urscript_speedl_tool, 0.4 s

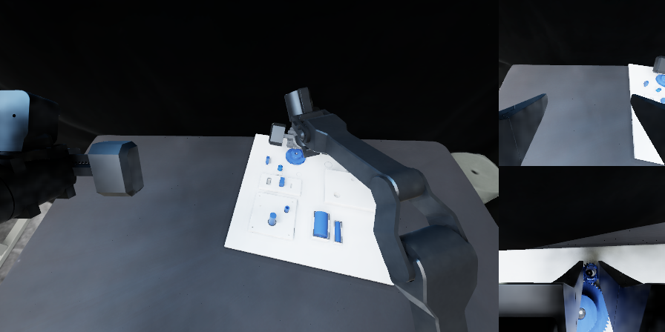R 152 492 445, 17 77 62, 97 0 -26, 12. L -225 243 199, 4 60 80, 100 -1 -4, 86. Camera 537, -2 81 58, 100 2 0

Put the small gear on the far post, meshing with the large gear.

speedl(in_tool([-0.011, 0.000, 0.011, 0.00, 0.00, 0.00]), a=5) # right
rq_move(232) # right
speedl(in_tool([0.000, 0.000, 0.000, 0.00, 0.00, 0.00]), a=5) # left
rq_move(0) # left
